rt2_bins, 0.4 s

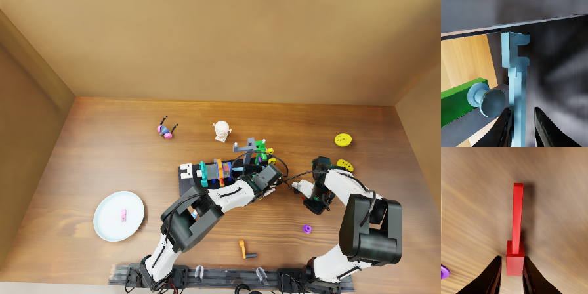R 238 -319 16, -20 -17 -97, 67 -74 -1, 19. L 382 -68 44, 70 0 -72, -72 3 -70, 20. Camera 12 40 895, 49 1 -87, 3 -100 0

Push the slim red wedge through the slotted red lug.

0 128 128 128 128 128 128 255 129 128 129 128 127 129 255
